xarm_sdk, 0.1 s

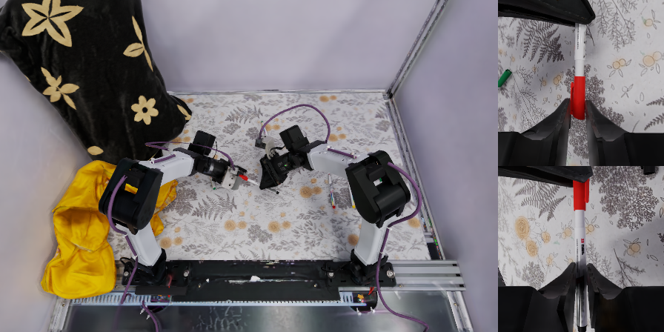R 282 -20 68, -1 76 -66, 76 -42 -50, 10. L 312 58 70, -4 -83 -56, -79 37 -49, 13. Camera -170 11 972, 50 2 -87, 0 -100 -2
right.set_servo_cartesian([282.2, -19.5, 68.2, -142.7, -34.6, 37.6])
right.set_gripper_position(99)
left.set_servo_cartesian([311.8, 58.5, 69.6, -139.0, -41.7, -145.4])
left.set_gripper_position(137)

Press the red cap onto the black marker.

right.set_servo_cartesian([286.0, -15.9, 72.8, -142.6, -36.3, 37.7])
right.set_gripper_position(4)
left.set_servo_cartesian([308.0, 47.6, 76.7, -138.2, -41.1, -145.0])
left.set_gripper_position(0)
